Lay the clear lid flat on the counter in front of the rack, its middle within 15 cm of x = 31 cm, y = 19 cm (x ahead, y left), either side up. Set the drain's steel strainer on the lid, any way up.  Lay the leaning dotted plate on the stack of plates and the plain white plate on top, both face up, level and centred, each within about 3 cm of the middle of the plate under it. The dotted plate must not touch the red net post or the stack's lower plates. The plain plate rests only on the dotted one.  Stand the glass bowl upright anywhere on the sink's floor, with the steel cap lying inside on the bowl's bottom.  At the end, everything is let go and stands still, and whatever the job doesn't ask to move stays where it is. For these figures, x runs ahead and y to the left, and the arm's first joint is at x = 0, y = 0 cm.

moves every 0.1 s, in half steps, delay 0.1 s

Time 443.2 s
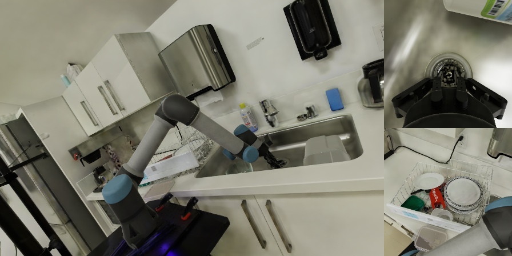C510 R555648499536593491474500403032

R501496502
R501498502500500500468
R501498502500500500468
R501498502500500500468
hold
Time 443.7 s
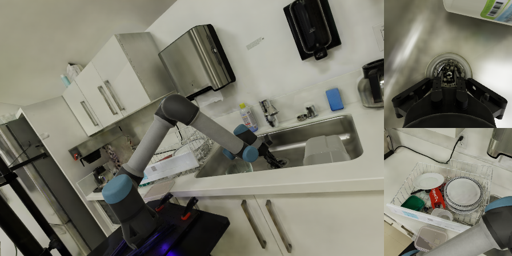C510 R555647499536593491474500403032

R501500502500500500481
R501500502500500500484
R501500502500500500484
R501500502500500500484
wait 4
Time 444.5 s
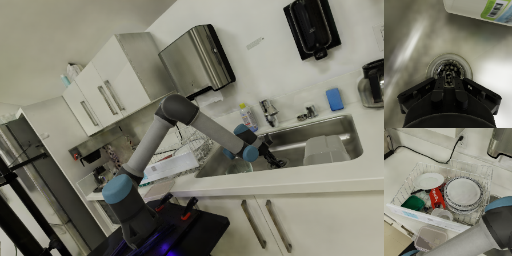C510 R555647499536593491474500403015

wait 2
R499490498
R499478498
R499466498
R499464498
R499458498
R499456498
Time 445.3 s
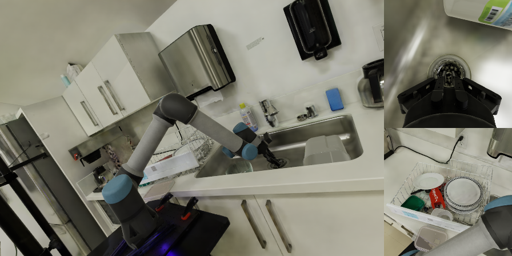C510 R555644499536593491474500403015

R499454498
R499464498
R499474498
R499484498
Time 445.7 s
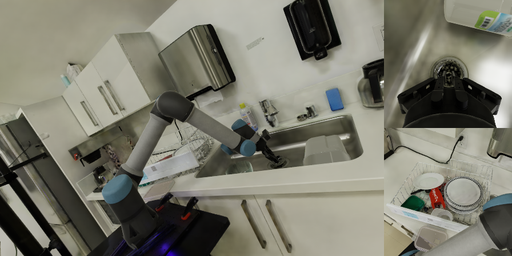C510 R555640499536593491474500403015

R499490498
R499494498
hold
hold
